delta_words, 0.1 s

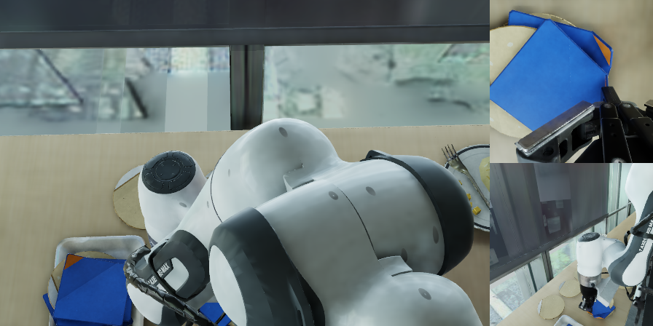R -94 1181 519, 0 100 0, -100 0 -1, 2. Camera 1211, 0 85 53, 100 0 0

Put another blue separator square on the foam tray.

R right 10 up 37 close 1
